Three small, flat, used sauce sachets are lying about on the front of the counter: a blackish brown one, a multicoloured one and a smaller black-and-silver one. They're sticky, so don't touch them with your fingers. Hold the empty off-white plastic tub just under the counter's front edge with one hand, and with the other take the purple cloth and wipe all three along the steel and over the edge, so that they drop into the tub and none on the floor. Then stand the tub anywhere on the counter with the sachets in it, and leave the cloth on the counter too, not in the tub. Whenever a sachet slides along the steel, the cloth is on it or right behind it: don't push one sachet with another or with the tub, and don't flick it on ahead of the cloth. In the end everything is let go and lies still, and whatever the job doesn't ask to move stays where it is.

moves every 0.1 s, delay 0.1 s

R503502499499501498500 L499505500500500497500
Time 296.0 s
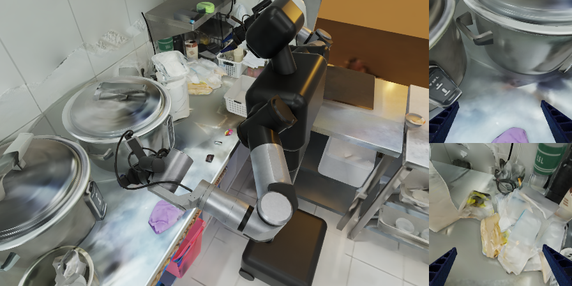C547 R509681592418556508510500600104e619659556 L434684397446558561575501566103e531650331

R506505499498501496500 L499510501501499494500
R514510498497502492492 L497521502502498486491
R521514496495504489492 L495530502503498480491
R525516495495505487488 L493536501503497477486
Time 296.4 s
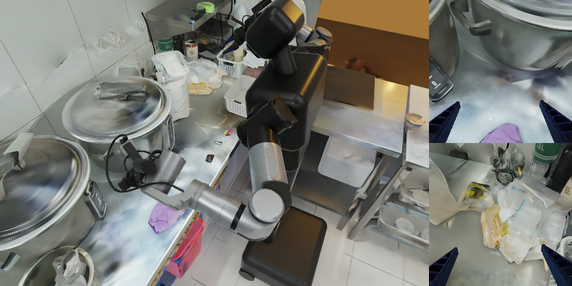C547 R513684592423563508513503599099e619656556 L433690398454563562574489567098e525647332

R526517494495505485492 L493540500503497475490
R527518495494505485489 L495540499502495474486
R527518495494505485492 L496539497500493475491
R527519495494506485488 L502535494497491476488
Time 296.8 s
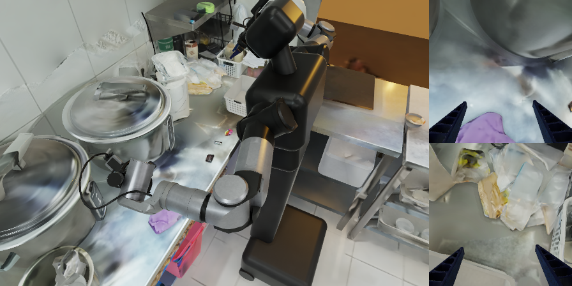C547 R524691589438578507521508597085e620650557 L431706399475574563561461569081e508640336

R527519494494505485492 L506531491493489477492
R528520494493505484489 L511525489490487480490
R528519495493506484492 L513521487488485482494
R528519495494506485488 L518517488487485484492
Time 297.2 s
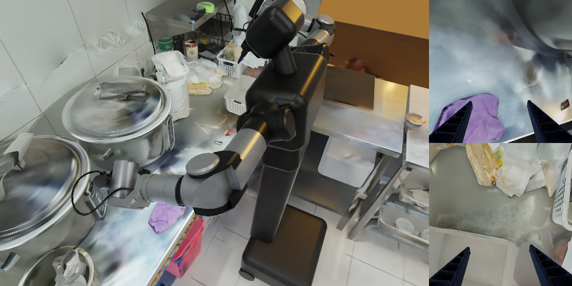C547 R535699587457590504531511594071e619643558 L435718395490585552532454582068e497632343

R528519495494505485492 L519513488486486486495
R528519495493505484489 L520511488485486487493
R528519495493506484492 L522510488485485487495
R527518496494505486490 L521508490486486488494
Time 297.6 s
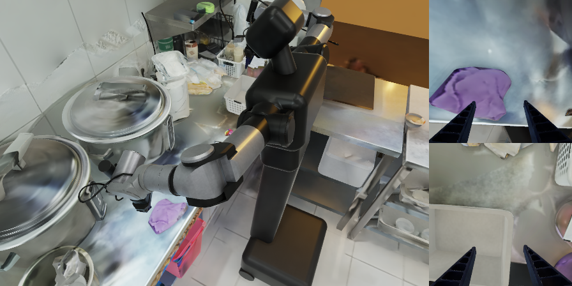C547 R546706585478597497541512591057e616636560 L442724389500595531503469595060e494629345

R526516496495505487493 L519508491487488489500
R518511497497504490494 L512505495491492493500
R511507498498502494500 L508503498495495496500
R505503500499501497500 L504501499498498498500
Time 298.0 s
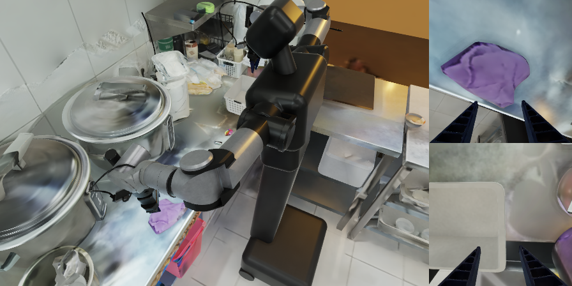C547 R555712583493599492548511587047e611630561 L449726385509598515484486598056e493633345

L502501500
hold
hold
hold
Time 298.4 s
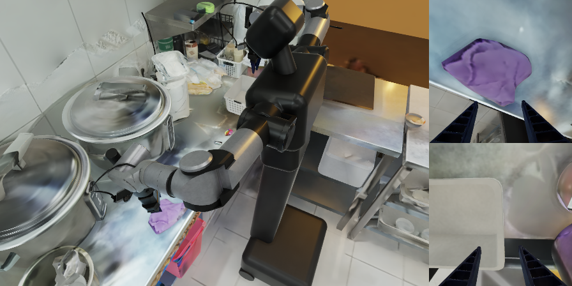C547 R556712583495599491548510587046e610629561 L450727385510598515483487598056e492634346

R499502500 L500501500500498499500
R499505499 L501502500500495497500
R499510499500499500500 L502505500501489494500
R498514499 L502507501502483493500
R498515498 L502508502503480491500
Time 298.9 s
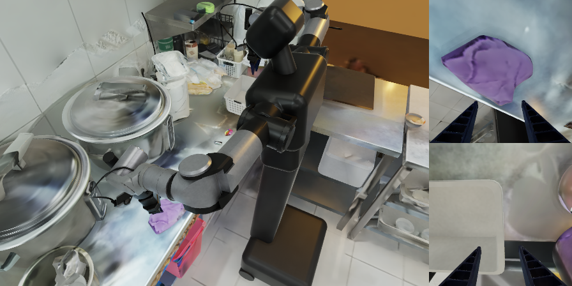C547 R555715583495599491548510587046e610630561 L450728385514598517471488595056e492637346

R499514499 L502509501503479490500
R500513499 L502510501503478490500
R500512499 L502509501503479490500
R500511500 L502510501503479490500
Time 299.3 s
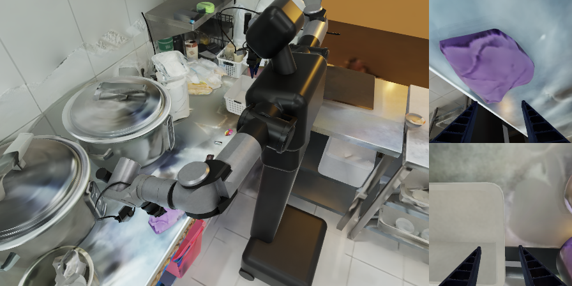C547 R555721583495599491547510587046e610635562 L451732386521594526443490582056e491644346

R500511500 L502512501503478490500
R499511500 L503516501503479490500
R499511500 L504521500503479490500
R500511500 L503522500502486493500
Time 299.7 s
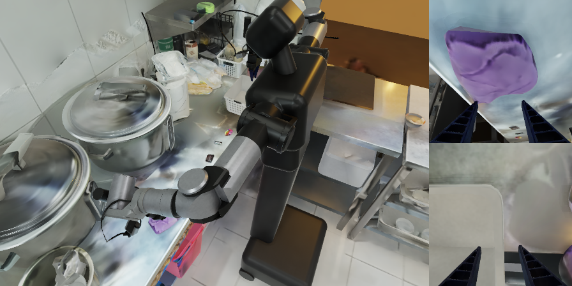C547 R555725583495599491547510587046e610638562 L452737386524590537420497560056e491651346

R500510500 L501521499500494497500
R500507499 L499514500
R500505500 L499509500
R500505500 L500507500
